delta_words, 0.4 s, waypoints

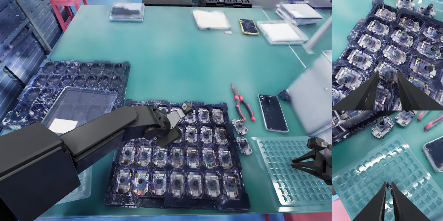R 423 491 133, -42 87 26, 53 0 85, 12. L 48 482 235, 53 82 24, 41 0 -91, 41. Camera 518, 2 83 56, 100 -3 0

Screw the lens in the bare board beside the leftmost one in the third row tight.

R right 0 close 7 L right 9 up 24 near 1 ccw 9 open 7
